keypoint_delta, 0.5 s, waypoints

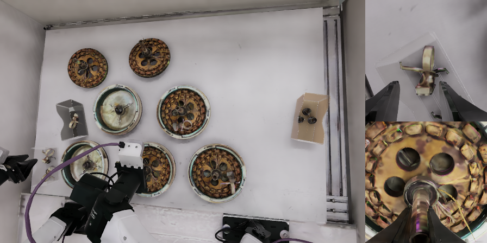R -246 600 -104, -1 91 42, 100 4 -6, 14. L -675 592 -71, 17 73 67, 92 12 -37, 34. Camera 698, -19 98 9, 98 19 0

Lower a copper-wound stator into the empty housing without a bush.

R502502500469499501534500497 L497510507492506493501507490
